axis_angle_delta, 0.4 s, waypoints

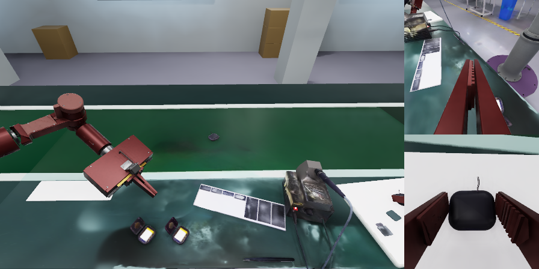R 639 -685 27, 64 11 -76, 17 -99 -1, 49. L 564 142 158, -45 -76 -47, -85 52 -2, 0. Base. Camera 255 -1 612, 78 1 -63, 1 -100 0

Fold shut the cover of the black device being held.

right rotation: -0.62 0.32 0.72 0.1; gripper: 7.1
base: 0.0 0.0 0.0
